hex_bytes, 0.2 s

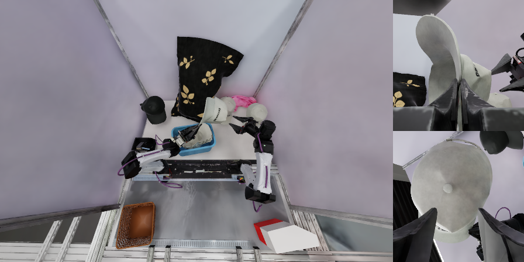R 216 574 392, -61 18 77, -28 87 -42, 51. L 0 519 329, 66 -72 22, 61 34 -71, 3. Camera 955, -2 87 49, 100 3 0

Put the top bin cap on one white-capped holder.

8008008008008008006477FC8067FB7FA809809FFF
